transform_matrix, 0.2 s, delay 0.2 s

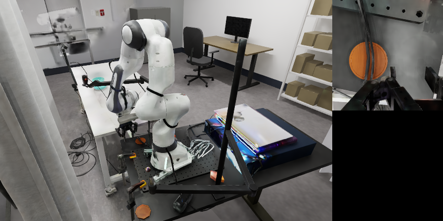R 247 144 35, -25 -5 -97, -20 98 -1, 48. Camera -766 255 836, 81 -28 -51, -33 -94 0
matrix: -0.949 -0.196 -0.245 0.247 -0.189 0.981 -0.054 0.144 0.251 -0.005 -0.968 0.035; gripper: 0.048

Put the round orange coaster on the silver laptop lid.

matrix: -0.952 -0.148 -0.268 0.244 -0.142 0.989 -0.044 0.084 0.272 -0.004 -0.962 0.042; gripper: 0.079
